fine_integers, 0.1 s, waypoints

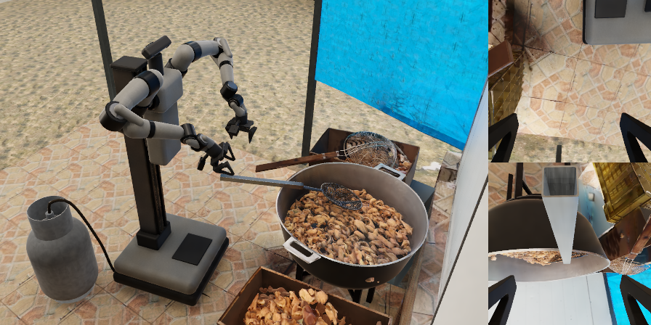R 367 -123 851, 60 28 -74, -32 94 10, 89. L 296 167 801, -2 -1 -100, -100 2 2, 89. Camera 933 -1508 1892, -29 77 -56, 94 35 0
36672,-12274,85124,-3534,24028,2685,8926,29583,16708,80116,21768,-22311,-98,8944

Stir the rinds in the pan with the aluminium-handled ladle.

37095,-12532,85818,-3512,23994,2599,8976,29583,16708,80116,21768,-22311,-98,8944
